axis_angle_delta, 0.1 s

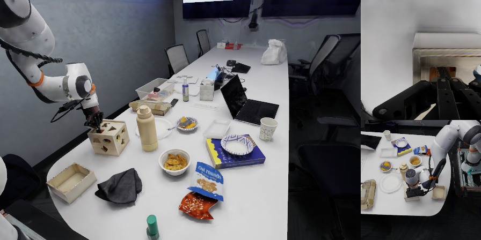R 521 299 135, 0 0 -100, 98 22 0, 0. Camera 27 -412 649, 76 37 -53, 41 -91 -4

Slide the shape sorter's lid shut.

position: 0.1 0.1 0.1; rotation: -0.94 -0.31 0.16 0.2; gripper: 0.0
